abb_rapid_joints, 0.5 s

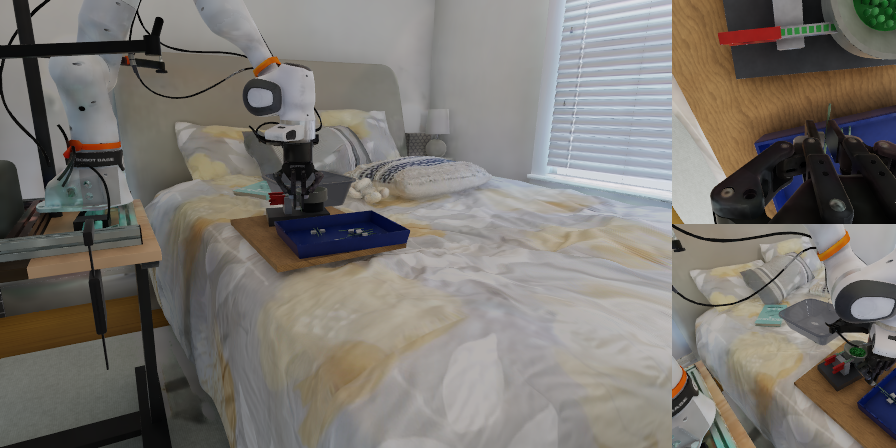R joints -9 26 -15 -129 19 152 65, 483 -214 101, 1 6 -100, 97 -25 -1, 15. Camera 164 -1309 344, 35 90 -25, 93 -36 0
MoveAbsJ [-8.8,25.5,-14.8,-129.5,18.6,152.1,65.2], vmax, fine, tool0;
g_MoveTo 15.3;

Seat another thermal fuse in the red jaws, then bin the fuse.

MoveAbsJ [-3.6,11.9,-18.1,-150.2,12.7,162.3,66.7], vmax, fine, tool0;
g_MoveTo 0.1;
